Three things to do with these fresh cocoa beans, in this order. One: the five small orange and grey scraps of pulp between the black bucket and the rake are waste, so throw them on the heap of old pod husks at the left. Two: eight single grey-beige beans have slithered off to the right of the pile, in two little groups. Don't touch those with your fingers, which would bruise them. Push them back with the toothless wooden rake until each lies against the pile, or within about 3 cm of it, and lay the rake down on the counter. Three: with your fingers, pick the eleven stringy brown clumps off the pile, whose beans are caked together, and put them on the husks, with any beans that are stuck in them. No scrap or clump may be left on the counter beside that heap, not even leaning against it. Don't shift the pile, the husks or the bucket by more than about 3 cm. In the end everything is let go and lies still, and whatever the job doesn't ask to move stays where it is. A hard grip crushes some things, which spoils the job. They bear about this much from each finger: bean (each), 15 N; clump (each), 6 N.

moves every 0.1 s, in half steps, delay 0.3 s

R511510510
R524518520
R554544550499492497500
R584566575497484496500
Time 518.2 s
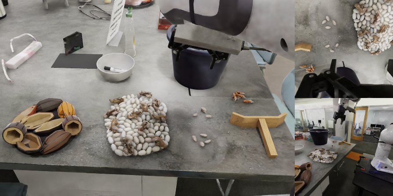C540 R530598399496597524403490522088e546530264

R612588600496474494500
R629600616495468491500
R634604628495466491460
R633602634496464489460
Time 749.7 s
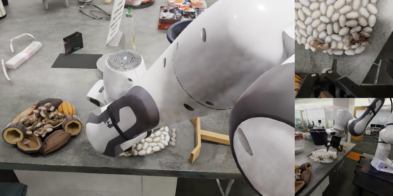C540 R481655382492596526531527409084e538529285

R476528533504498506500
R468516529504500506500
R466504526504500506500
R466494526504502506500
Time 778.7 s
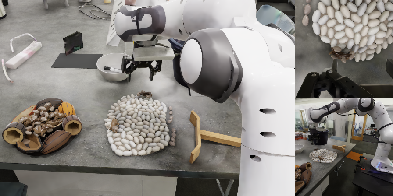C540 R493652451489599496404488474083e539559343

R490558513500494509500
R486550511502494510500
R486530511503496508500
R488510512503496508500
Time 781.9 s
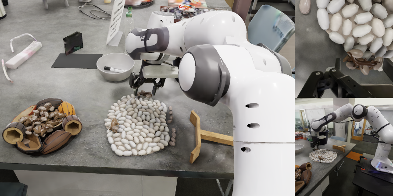C540 R496674457483598494406482471076e540571351

R504494497
R504496497
R504498497
hold
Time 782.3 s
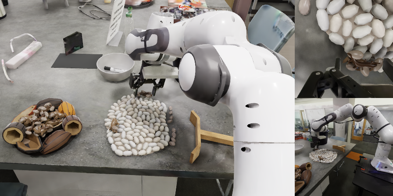C540 R496674457483598494406482471076e540571351

hold
hold
hold
hold
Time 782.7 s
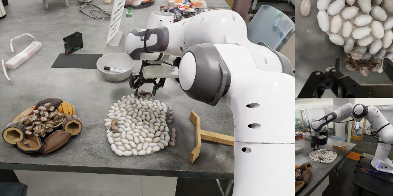C540 R496674456483598494406482471076e540570351

hold
R501500503500500500490
R499500502500500500490
R499500502500500500492
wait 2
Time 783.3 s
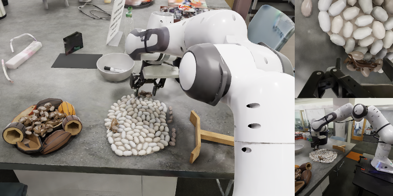C540 R496674456484598494406483471070e541570351

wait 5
R499492502
R499482502
R501458503
R504434502
R505422498
R507418494
R505434494
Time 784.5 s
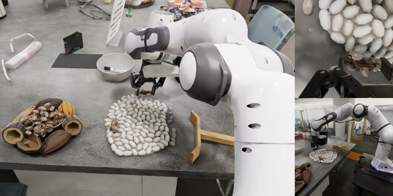C540 R496672457484599495406483471066e541570350

R503454493
R500474491
R497488492
R497494492
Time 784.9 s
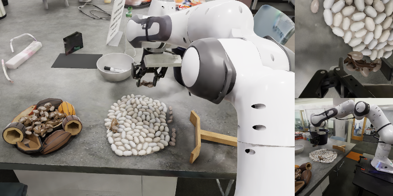C540 R497661458484599496406484470066e541566348

R497496492
R496496494
R496496494
R495494496
R495496497
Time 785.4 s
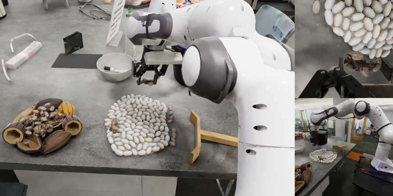C540 R498660458485599496406484470066e541565348

R496498500
R496500500
hold
hold
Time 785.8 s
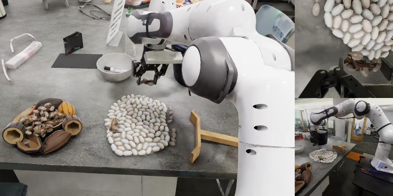C540 R498659457485599494406484470066e541565348

hold
hold
hold
hold
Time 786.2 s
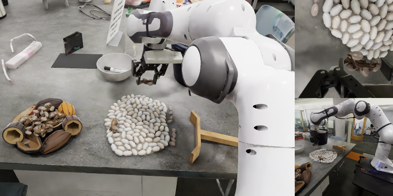C540 R497659457484598494406483471066e541565348

R491496496
R483488490
R456470472501498498500
R435454456502496496500
R401442429503494493500
R378438407504490491500
R365454387506488487500
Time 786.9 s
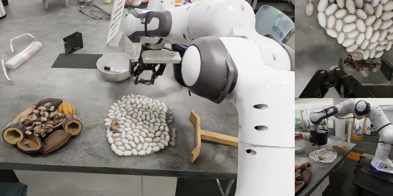C540 R494658456482598494406481470066e540565347

R364472380508486484500
R369488380509486482500
R371498388510486483500
R375502394512486484500
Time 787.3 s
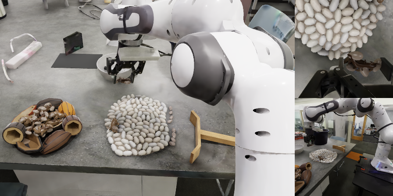C540 R472650445483598493408482465066e534560342

R374502401514486484500
R375500405514486484500
R372498406514486484500
R380498417513488486500
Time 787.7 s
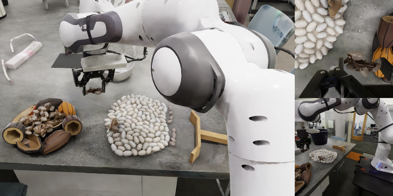C540 R448649427489599493410487458066e525556336

R390498428510488487500
R415504451510490489500
R433514468509492491500
R455530488506496492500
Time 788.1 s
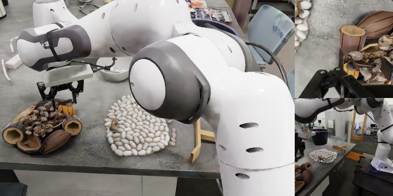C540 R427649410495600496413493451066e516556332

R470544497505498494500
R484546506505498494500
R492542512507498494500
R493528514508500497500
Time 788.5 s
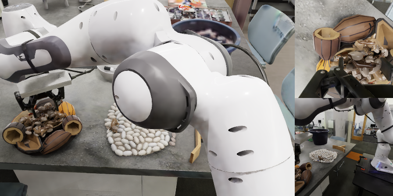C540 R416650402498600497415496448066e510559330

R492514516510500498500
R493504514510500498500
R493500514510500498500
R493502514510498498512
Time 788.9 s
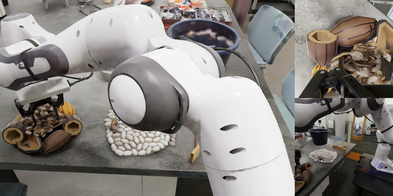C540 R415656401499600495415497447066e508561332

R496502514510498498512
R495504511507500499510
R497504507
R500504504
